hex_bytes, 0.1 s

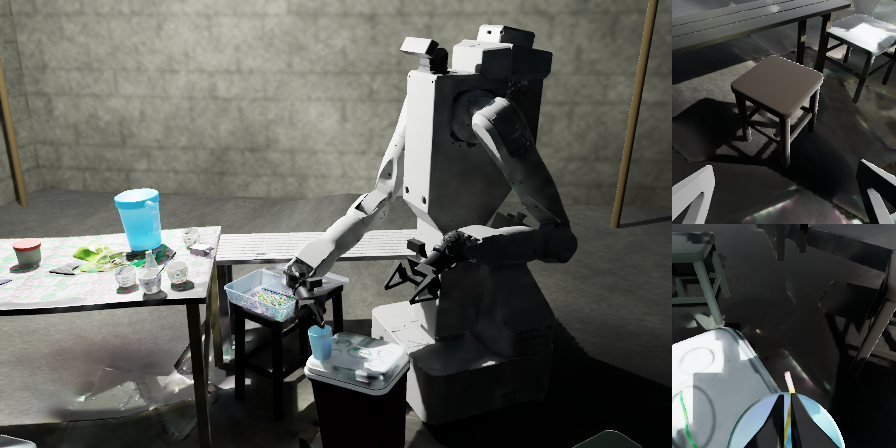R -43 880 1542, 41 34 -85, -90 -2 -44, 4. L 161 669 1330, -75 38 -54, -59 0 81, 89. Camera 1347, 0 34 94, 100 0 0

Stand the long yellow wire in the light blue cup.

800800800800800800FB880080080080080080002A
